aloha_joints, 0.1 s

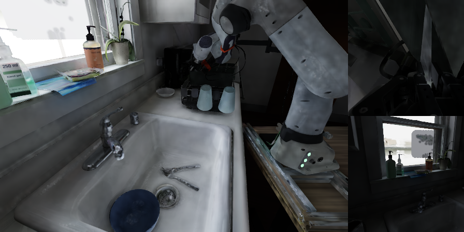R joints -28 45 -53 -97 -80 190 68, 322 -731 173, 8 -82 -57, 61 50 -62, 18. Camera 457 510 433, 1 -88 -47, -100 -1 0
[-0.480, 0.780, -0.926, -1.691, -1.401, 3.314, 1.182, 0.20]

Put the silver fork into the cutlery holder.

[-0.479, 0.772, -0.927, -1.699, -1.407, 3.312, 1.180, 0.00]
